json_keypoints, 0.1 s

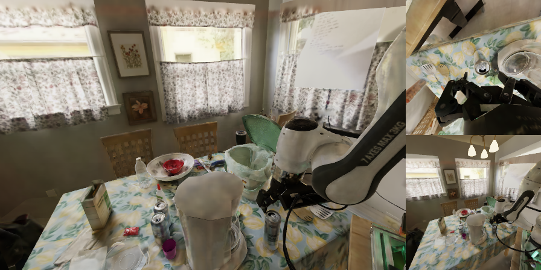R 357 -14 188, 14 -13 -98, 62 78 -1, 88. Camera 226 477 663, 64 -68 -36, -75 -66 -7
{"arm": {"points": [340.1, 1.4, 305.8, 323.7, -56.2, 188.8, 390.5, 28.2, 187.4]}}

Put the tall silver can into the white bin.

{"arm": {"points": [344.2, 1.5, 260.8, 326.7, -54.2, 143.0, 394.5, 29.4, 142.6]}}
